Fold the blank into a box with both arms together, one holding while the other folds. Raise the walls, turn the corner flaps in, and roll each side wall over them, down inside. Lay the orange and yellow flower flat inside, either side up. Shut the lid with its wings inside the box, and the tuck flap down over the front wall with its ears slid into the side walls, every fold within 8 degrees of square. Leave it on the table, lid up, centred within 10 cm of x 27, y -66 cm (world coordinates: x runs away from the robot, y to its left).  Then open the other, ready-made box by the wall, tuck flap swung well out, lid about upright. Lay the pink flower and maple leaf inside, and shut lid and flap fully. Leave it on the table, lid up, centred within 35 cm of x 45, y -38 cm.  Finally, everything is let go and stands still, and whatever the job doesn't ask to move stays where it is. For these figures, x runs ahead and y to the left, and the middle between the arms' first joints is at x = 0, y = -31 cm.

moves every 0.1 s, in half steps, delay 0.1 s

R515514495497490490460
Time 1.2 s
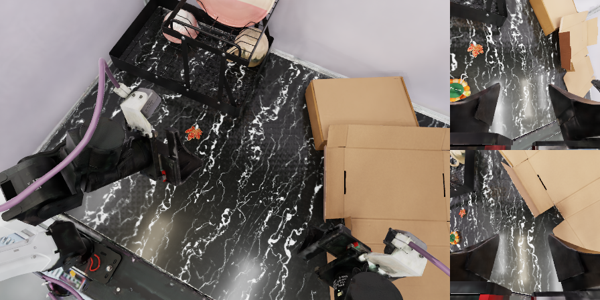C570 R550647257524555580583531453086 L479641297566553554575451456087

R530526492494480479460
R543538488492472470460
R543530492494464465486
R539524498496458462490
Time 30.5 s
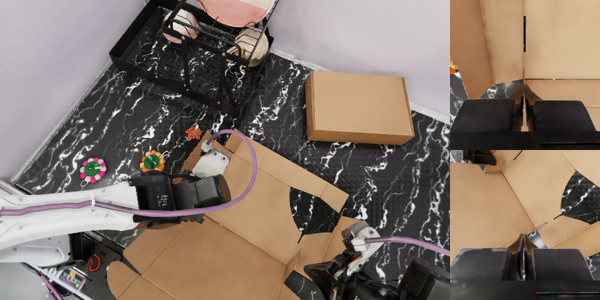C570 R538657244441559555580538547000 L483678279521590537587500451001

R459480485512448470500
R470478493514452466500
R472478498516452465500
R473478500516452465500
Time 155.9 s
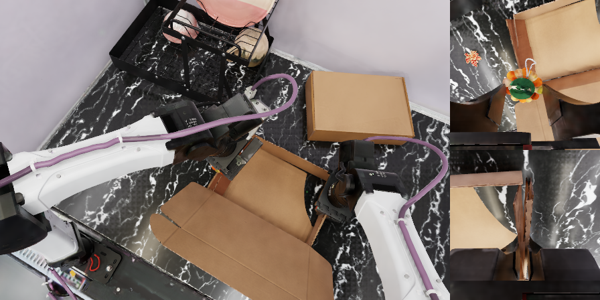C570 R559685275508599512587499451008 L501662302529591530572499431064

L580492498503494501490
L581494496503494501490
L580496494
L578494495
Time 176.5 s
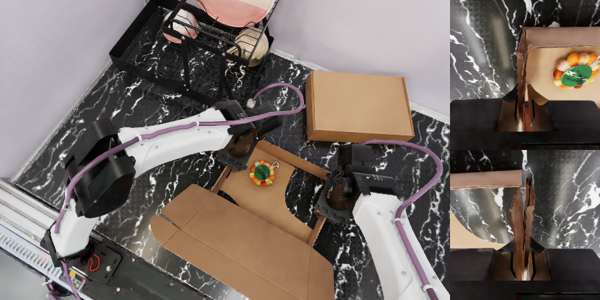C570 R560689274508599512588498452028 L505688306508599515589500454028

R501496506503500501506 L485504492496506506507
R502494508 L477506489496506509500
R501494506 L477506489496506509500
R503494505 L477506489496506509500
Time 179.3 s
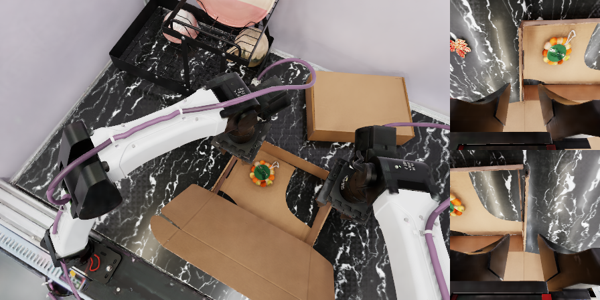C570 R560669274508599513588499452049 L505668306508599515588500452049

R500506500 L496508497
R500506500 L496508497
R500506500 L496506497
R500506500 L496506497
R500506500 L497504499
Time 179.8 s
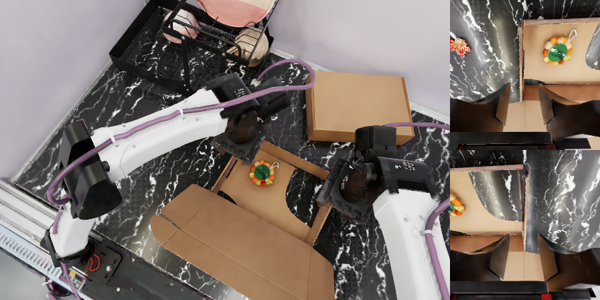C570 R560669274508599513588499452049 L504669306508599514588500452049

R500506500
R500506500
R499506498
R499506498
R499506498
R499504498
R513474471505508502530 L471470496502492495531
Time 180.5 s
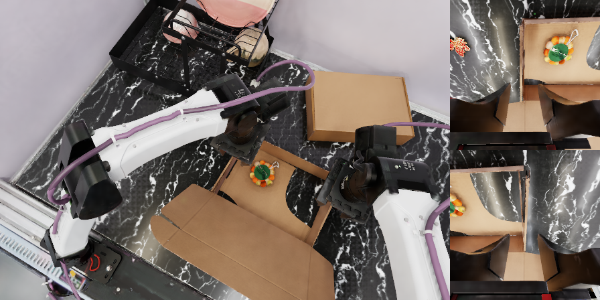C570 R560669275508599514588500452049 L504669306507599514588500452049

R526444445513518503530 L441438494504482487531
R538412423521526505522 L416408488508474480522
R545374420531532504500 L410376494512470470500
R535370413536532504500 L413380492514466466500
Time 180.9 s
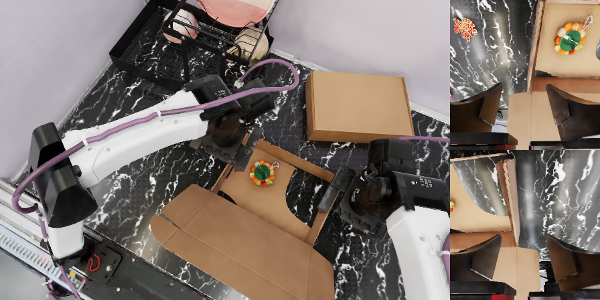C570 R564665267508599515584502446079 L495663303508599515591499459080

R522392402530532507500 L412406481511466468500
R505432393522530509500 L419446467507468474500
R495456395519528511500 L427470461504472478500
R490470404519526511500 L438480461505474479500
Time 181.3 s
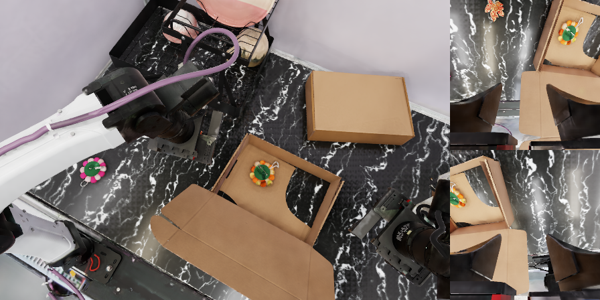C570 R570649253512595530574512434079 L479648299520595524595487473080

R490472409519526511500 L441480462507474479500
R492470412521526510500 L440478465507472479500
R491470415520524508500 L438478466507472479500
R471474419520524508500 L450482458507472479500
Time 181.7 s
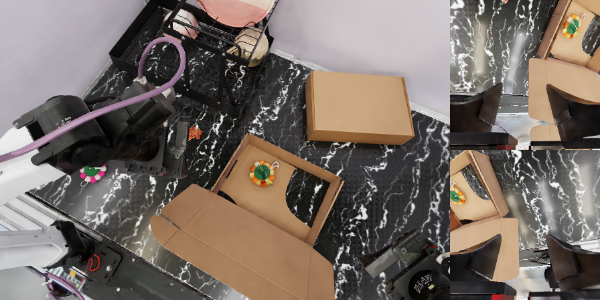C570 R570645237514592538563521426079 L467644289527592530596476485080

R456480430520522508500 L463488453508472480500
R445486440518518509500 L476496452506474486500
R461490462513514509500 L489500470504480491500
R466494472510514511500 L492504479503480496500
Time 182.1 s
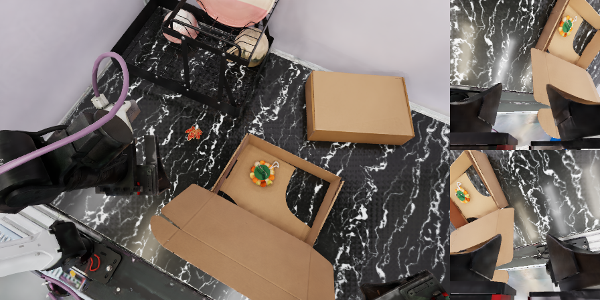C570 R566642228517588544557528423079 L462641282534587535594467493080

R469498478507512510500 L492508484502482499500
R469498478507512510500 L490508480503484501500
R469496478508512507500 L490504480504486498500
R472492480509510504500 L489504487504486498500
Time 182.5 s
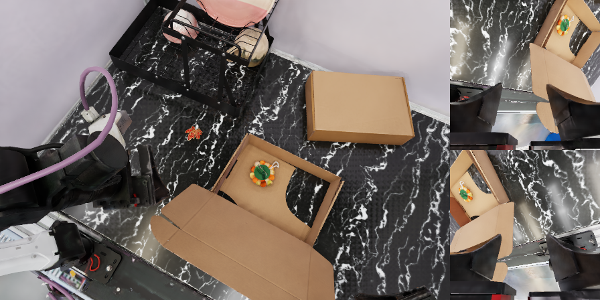C570 R562642224517587546552531421079 L462641277535586537593463498080

R474494484507508505500 L489506492504486500500
R477498485505508506500 L490508494504488503500
R479498486504508504500 L492508493504488503500
R479498486504508504500 L490508494504490503500
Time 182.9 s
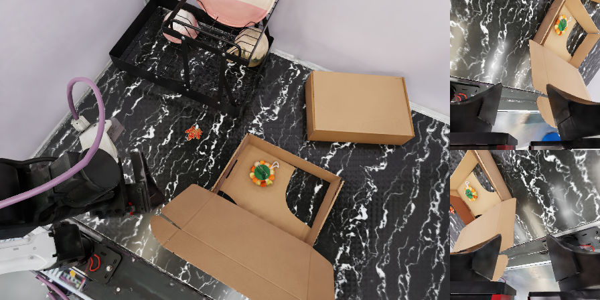C570 R559641222518585549549535421079 L461640274536585539592460502080

R484498490504506503500 L490508498504490504500
R492498493502506504500 L491508504504492504500
R496500496 L493508508504494504500
L496508509504496507500
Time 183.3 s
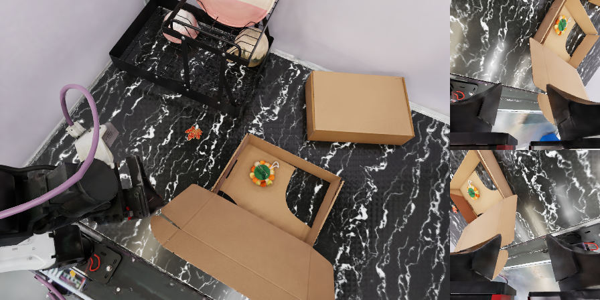C570 R557641220518584551548537421079 L460640273536584541591459505080

L496508509504498507500
L497506508504498507500
L497506508503498505500
L498504505
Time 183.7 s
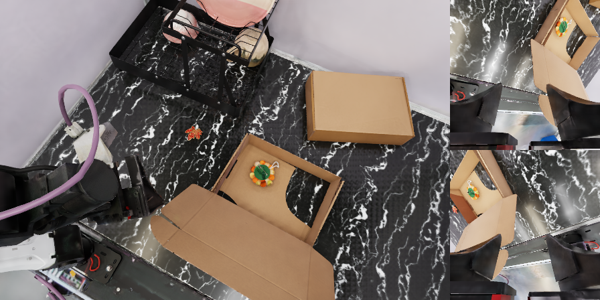C570 R557641220518585550547538420079 L460640273534584542591460505080

hold
hold
hold
hold
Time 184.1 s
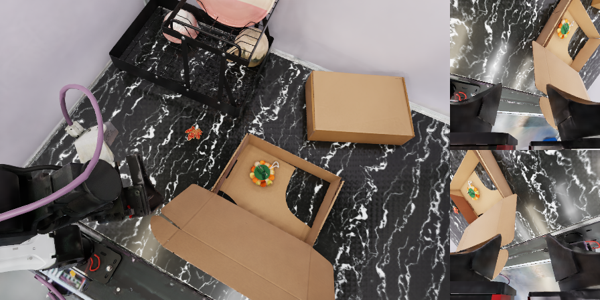C570 R557641220518585550546538420079 L460641274532585542592462506080

hold
hold
R479502513 L521500489
R460502522 L539502480
R449504528 L551500477
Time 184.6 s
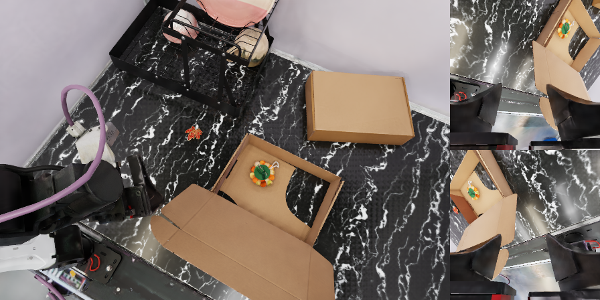C570 R555641221517585550548538421079 L460641273533585542592462505080

R470502521502510499500 L542496486
R488502521502518499500 L540486496503494492500
R494502523503518496500 L538478496504494487500
R489502523503514496500 L540472496504496485500
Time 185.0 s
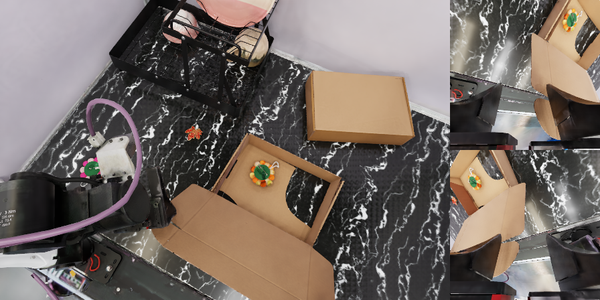C570 R548641223515585551550538422079 L465645270528587541594467504080

R487502524504510498500 L542474495504496487500
R494500523504512498500 L538476496504496489500
R494500523504510498500 L537478497504496489500
R490500521503508496500 L535476498503496487500
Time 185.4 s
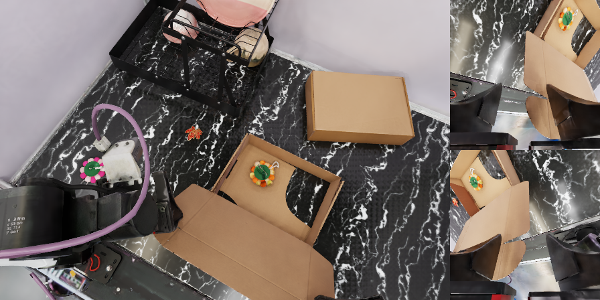C570 R545642224516585550549537421079 L468645268529586541594467503080

R490500521504506498500 L533478499503496487500
R494498519504506498500 L530478498501496488500
R499496516504506498500 L527476500501496488500
R503496514504506498500 L523476502501498488500
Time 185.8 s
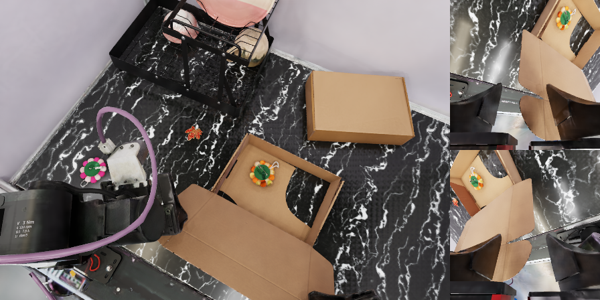C570 R543642225517585550548537420079 L471645267529586542594466504080

R504496512 L519476502502498490500
R504496512 L519478502502498490500
R504496512 L517478503502498490500
R504496512 L514482502502498490500
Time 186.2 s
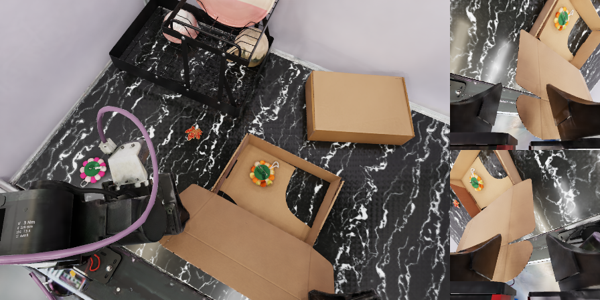C570 R543642226517585550547537420079 L472644267530586542593465505080

R503496510 L510490502502500495500
R501496506 L504494500
R500498504 L502496499
hold
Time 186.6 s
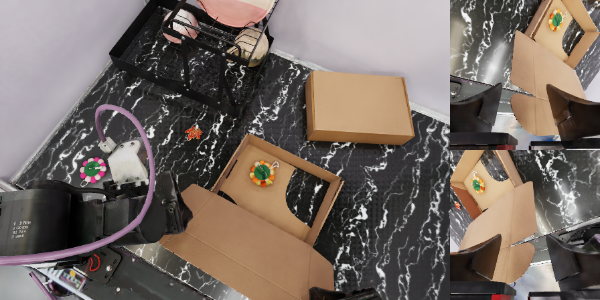C570 R543642227519584550546537420079 L473642268532584543592462505080

hold
hold
hold
R502494508501500497460 L505498506503498501460
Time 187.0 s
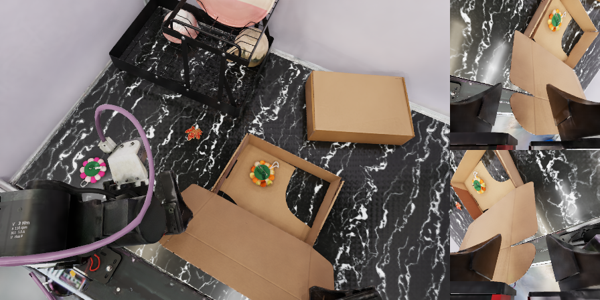C570 R543642227519584551546538420079 L473642268533584543592462505080

R503490519504502494460 L513494512507496501460
R505486529506504490460 L517492516512496501460
R506478535508506489460 L519490520512494501460
R505476533514508484463 L518494518519494502463
